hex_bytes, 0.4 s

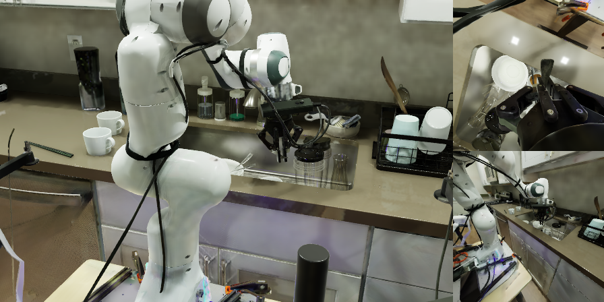R 159 531 1160, 12 99 -12, -99 10 -12, 13. Camera 604, 0 40 92, 100 0 0

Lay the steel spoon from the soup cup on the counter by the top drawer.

95C5888637D476E942FF4
